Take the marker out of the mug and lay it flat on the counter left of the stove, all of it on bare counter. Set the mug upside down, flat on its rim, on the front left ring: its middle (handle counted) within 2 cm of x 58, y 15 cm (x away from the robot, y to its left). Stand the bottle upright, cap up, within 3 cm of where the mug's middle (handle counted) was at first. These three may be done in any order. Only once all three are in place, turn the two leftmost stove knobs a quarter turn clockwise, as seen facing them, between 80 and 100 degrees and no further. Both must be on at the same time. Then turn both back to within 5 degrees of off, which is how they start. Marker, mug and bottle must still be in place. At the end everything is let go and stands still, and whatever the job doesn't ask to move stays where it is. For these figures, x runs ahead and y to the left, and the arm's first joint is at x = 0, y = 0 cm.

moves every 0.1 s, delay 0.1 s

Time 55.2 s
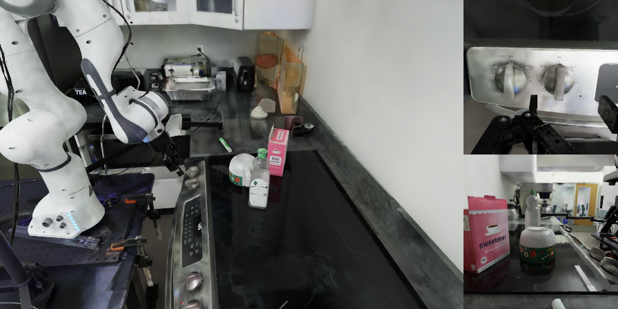C532 R454654465546589505511500401070e385504429

hold
hold
hold
hold
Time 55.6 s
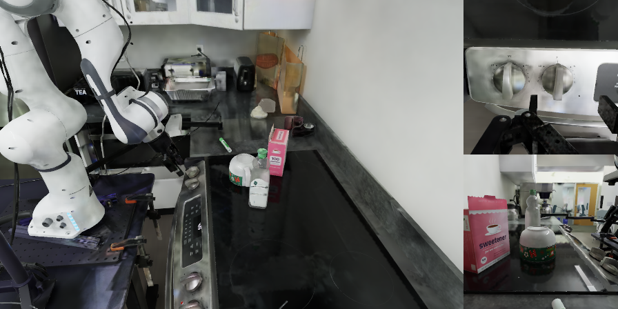C532 R454654465546589505510500401070e385504429

hold
hold
hold
hold
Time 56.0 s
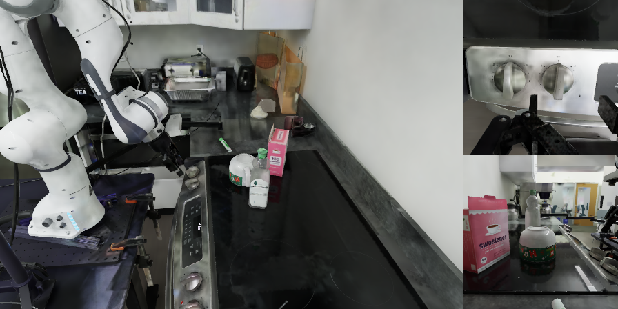C532 R454654465546589505511500401070e385504429

hold
hold
hold
hold
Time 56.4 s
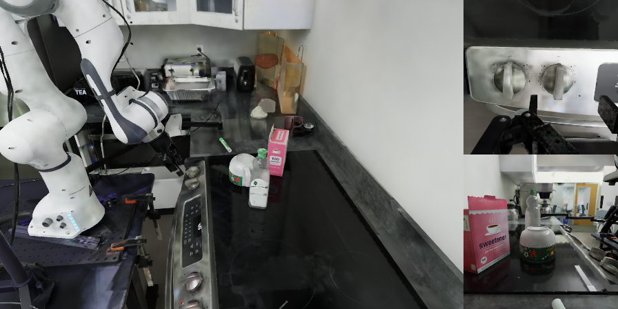C532 R454654465546589505511500401070e385504429

hold
hold
hold
hold
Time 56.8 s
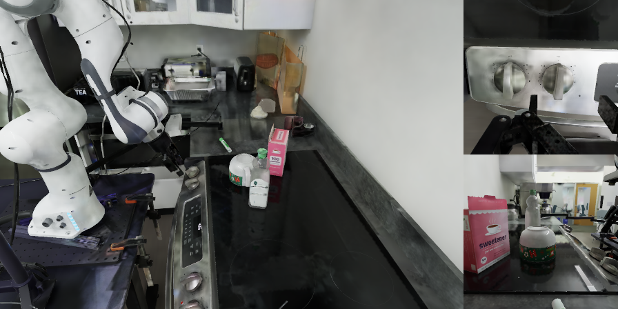C532 R454654465546589505511500401070e385504429

done
